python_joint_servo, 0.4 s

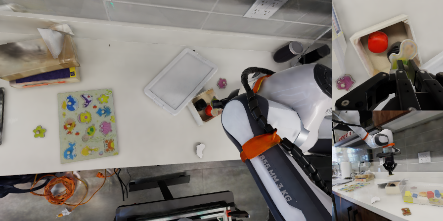R joints 6 4 -19 -123 7 129 -22, 557 -98 164, 5 6 -100, -9 99 5, 11. Camera 454 200 700, 16 -17 -97, -4 -99 17
arm.servo_j([0.105, 0.076, -0.329, -2.138, 0.116, 2.253, -0.381])
arm.gripper.move(0.011)

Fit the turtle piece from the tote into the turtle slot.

arm.servo_j([0.234, -0.029, -0.186, -2.371, 0.063, 2.449, 0.050])
arm.gripper.move(0.000)
